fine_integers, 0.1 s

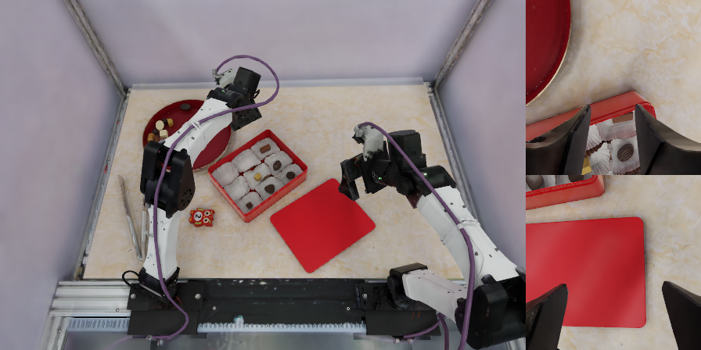R 266 -197 167, 53 46 -71, 54 -83 -14, 88. L 503 100 126, 62 6 -78, 37 -90 22, 42. Camera -158 16 959, 49 3 -87, 1 -100 -3
26553,-19738,16698,-25393,-6651,-9735,8841,50321,10005,12638,28116,6691,9952,4220

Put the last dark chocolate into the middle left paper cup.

26541,-19723,16710,-25386,-6666,-9718,8898,52532,12900,12803,28070,4759,10724,4100
